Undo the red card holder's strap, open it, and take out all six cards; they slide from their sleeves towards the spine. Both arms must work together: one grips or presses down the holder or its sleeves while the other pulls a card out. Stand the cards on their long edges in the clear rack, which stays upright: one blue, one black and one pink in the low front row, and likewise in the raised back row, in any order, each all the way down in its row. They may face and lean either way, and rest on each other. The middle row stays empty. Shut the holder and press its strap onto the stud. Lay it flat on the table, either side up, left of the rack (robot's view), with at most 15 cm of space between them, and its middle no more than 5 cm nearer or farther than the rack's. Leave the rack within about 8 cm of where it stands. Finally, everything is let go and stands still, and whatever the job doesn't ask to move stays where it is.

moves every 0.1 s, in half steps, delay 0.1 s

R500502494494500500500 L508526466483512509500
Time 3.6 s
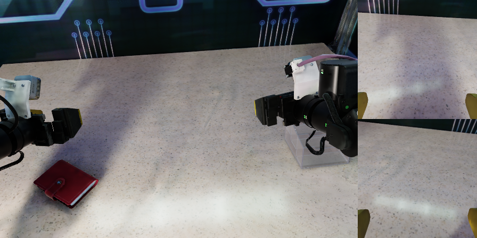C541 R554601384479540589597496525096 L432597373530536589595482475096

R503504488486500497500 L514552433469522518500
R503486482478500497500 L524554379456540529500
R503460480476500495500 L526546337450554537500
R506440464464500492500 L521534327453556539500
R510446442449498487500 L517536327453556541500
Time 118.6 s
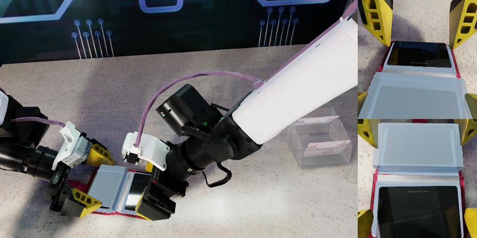C541 R480617335433574508512501599089 L462615338588546493493499400093

R498506500
R500508498
R502510498
R502508498
R504508496
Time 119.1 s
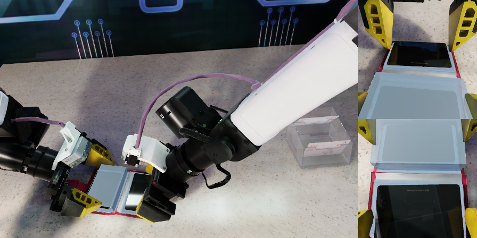C541 R479618336433574508512501599089 L462615338588546493493499400093

R504508494
R506510494
R508510493
R508512493
R508512493
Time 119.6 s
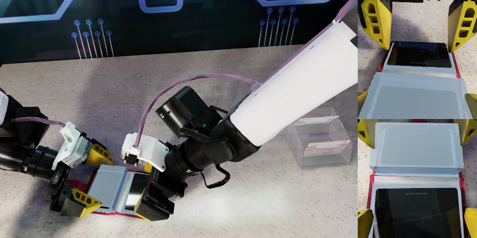C541 R479618336432573509512500599089 L462615338588546493493499400093

R506508494
R506506496
R506506494
R506506494
R506506494
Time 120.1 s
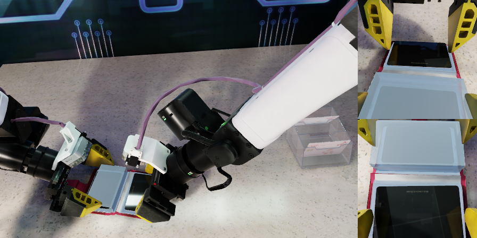C541 R479619336432572509512499599089 L462615338588547493493499400093

R506506496
R506506494
R506506496
R506506496
R506506496
R506506496
R504506496496500498495
R504506496496500498495
R504506496496500498495
R504506494
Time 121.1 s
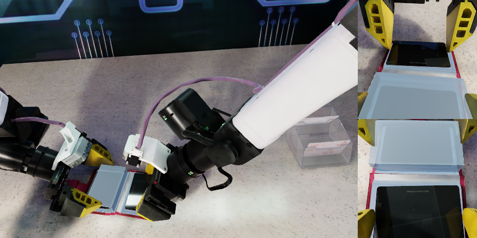C541 R479619336431572509513500599085 L462615338588547493493499400093

R504506494
R504506494
R502506494
R502504494
R502504496
R502504496
R502504496
R502504496
R502504496
R502504496
R502504496
R502504496
R502504496
R502502496
R502502496
R504502496
R506502496
R512504495
R518504495
R524504493
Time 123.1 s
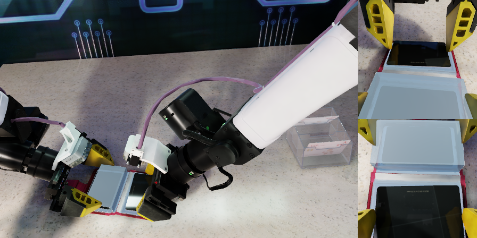C541 R479619336431572508511500599085 L462615338588547493493499400093

R529506492
R528506494
R526506498
R524506499500504494500
R520506501500506494500
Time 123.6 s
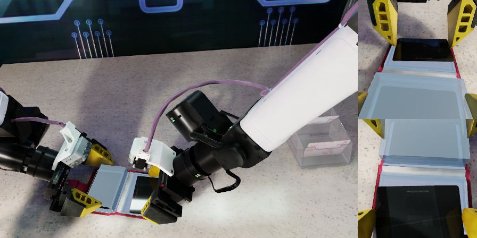C541 R482619334430571506509500600084 L462615338588547493493499400093

R518506503500506494500
R518506505498506494500
R516504505498506494500
R516504505500506494500
R516506505500506494500
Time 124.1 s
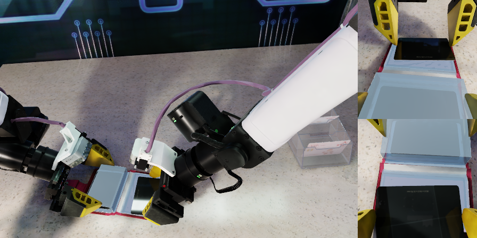C541 R482619334429571506508500600084 L462615338588547493493499400093

R516506505500506494500
R512504507500506494500
R508504506500506494500
R506504506500506496500
R504504506
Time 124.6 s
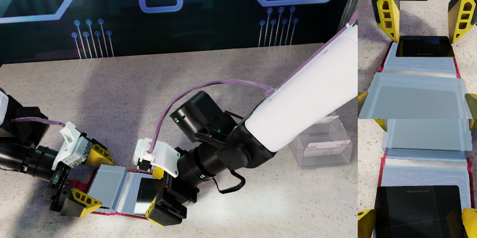C541 R483619333430572506509501600084 L462615338588547493493499400093

R502502506
R502502506
R502502506
R502502506
R500502506
R500502506
R500502506
R500502506
R500502506
R500502506
R500500506502502500511
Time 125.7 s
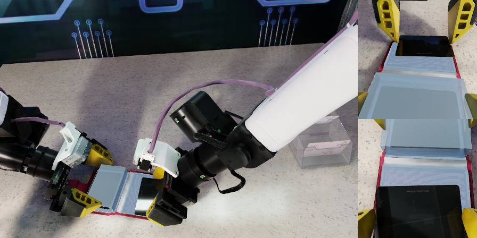C541 R484619333431572506510501599084 L462615338588547493493499400092

R500500506502502500511
R498500508502502502507
R493496510504502504500
R491492509505500510500
R491488511507500516500
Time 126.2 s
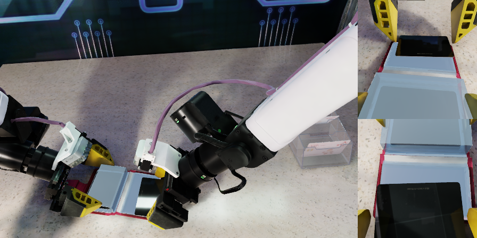C541 R484619333432573506510502599094 L462615338588547493493499400092

R497486512509500523500
R497484510508498529500
R500486508506498528500
R504488506504498526500
R502492504503498518500
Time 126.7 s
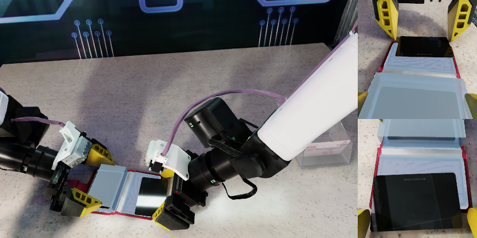C541 R487620334426566509512500599095 L462614338588546493493499400092

R502496502501498512500
R498496500502498508500
R496496500502498508500
R494496500500498506500
R494496500500496506500
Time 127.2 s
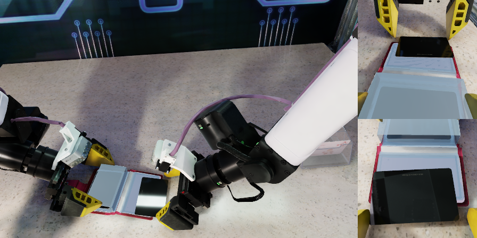C541 R488620334424564510513500599095 L462614338588546493493499400092

R494496500500496506500
R494496500500496506500
R494496500502496506500
R494498500502496504500
R492496500
R492498500
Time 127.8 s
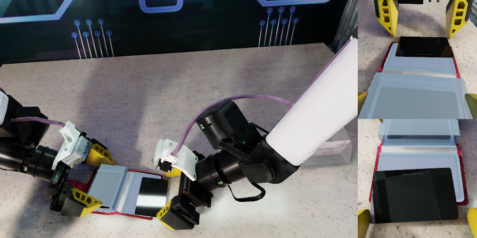C541 R489620334423563509513501599095 L462614338588546493493499400092

R492498500
R492498500
R492498500
R492498498
R490498497502494504500
R490498495502492504500
R488498493502492502500
R486498493502492502500
R486498493502492502500
R486498493502492502500
